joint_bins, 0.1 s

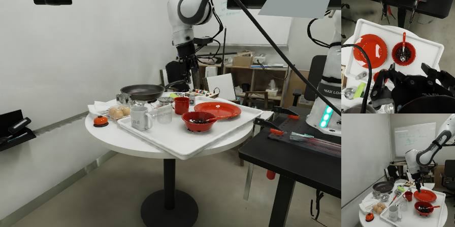R joints 2 18 10 -120 -6 124 4, 500 104 219, -25 -9 -96, -24 97 -2, 89. Camera -42 846 408, 63 -69 -35, -74 -67 0

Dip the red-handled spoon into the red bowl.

128 128 128 128 127 128 129 255
